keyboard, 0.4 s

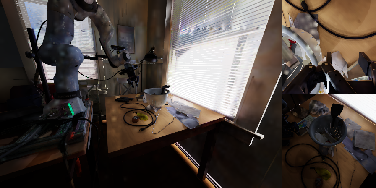R -59 189 912, 30 95 -14, -81 32 48, 50. Camera 387, 0 28 96, 100 0 0

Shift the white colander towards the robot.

> d38 r5 s20 k3 q20 l7
